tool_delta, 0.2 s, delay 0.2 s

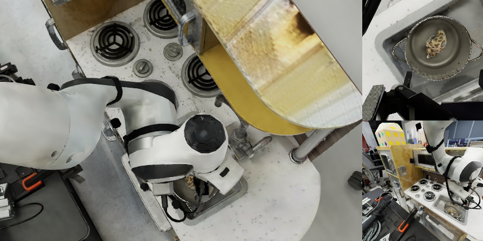R 41 1107 209, 0 100 0, -5 0 100, 84. Camera 1194, 0 96 29, 100 0 0

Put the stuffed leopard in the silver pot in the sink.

R507500498500500500501
